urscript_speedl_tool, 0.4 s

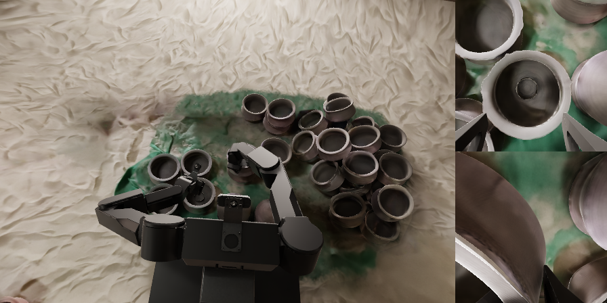R 87 1328 681, 13 98 -12, -40 -6 -91, 23. L -130 1246 560, 19 88 43, 90 1 -43, 67. Camera 1498, 2 86 52, 100 -2 0

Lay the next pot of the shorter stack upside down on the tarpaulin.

speedl(in_tool([0.005, -0.001, 0.002, 0.00, 0.01, 0.01]), a=5) # right
rq_move(220) # right
speedl(in_tool([0.000, 0.000, 0.000, 0.00, 0.00, 0.00]), a=5) # left
rq_move(82) # left
